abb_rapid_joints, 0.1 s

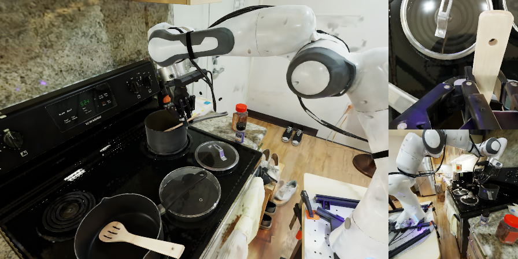R joints -13 38 0 -65 2 81 6, 621 -127 208, -36 11 -93, 30 95 0, 25. Camera 329 504 652, 32 -76 -57, -92 -39 0
MoveAbsJ [-12.6,37.5,0.4,-64.7,1.7,80.6,6.3], vmax, fine, tool0;
g_MoveTo 24.9;

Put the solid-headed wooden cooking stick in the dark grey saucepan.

MoveAbsJ [-12.6,36.9,0.4,-65.5,1.6,80.9,6.3], vmax, fine, tool0;
g_MoveTo 0.4;
